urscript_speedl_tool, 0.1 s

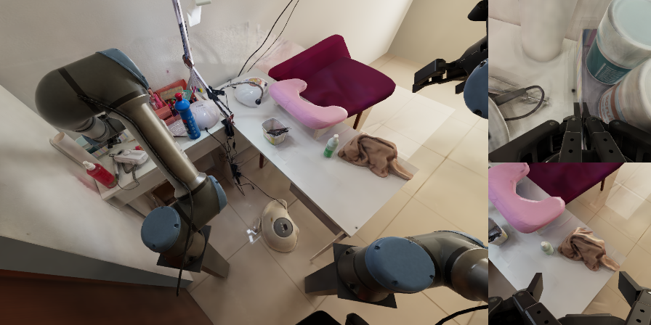R 444 329 423, 8 87 48, 99 0 -16, 87. L -764 727 657, -56 79 -25, -68 -27 68, 3. Camera 763, -7 82 57, 100 8 0

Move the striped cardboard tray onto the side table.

speedl(in_tool([0.000, 0.000, 0.000, 0.00, 0.00, 0.00]), a=5) # right
rq_move(2) # right
speedl(in_tool([0.066, 0.037, -0.167, 0.00, 0.00, 0.00]), a=5) # left
rq_move(255) # left
